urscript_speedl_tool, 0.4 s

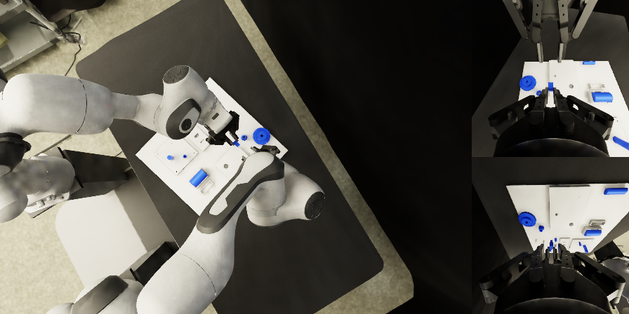R 48 1026 57, -41 82 40, -69 0 -72, 32. L -11 1062 112, 41 82 -40, -70 0 -71, 12. Camera 1176, 0 100 5, 100 0 0

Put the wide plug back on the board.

speedl(in_tool([0.000, -0.004, 0.030, 0.00, 0.00, 0.00]), a=5) # right
rq_move(160) # right
speedl(in_tool([0.012, -0.008, 0.010, 0.02, 0.00, -0.01]), a=5) # left
rq_move(255) # left
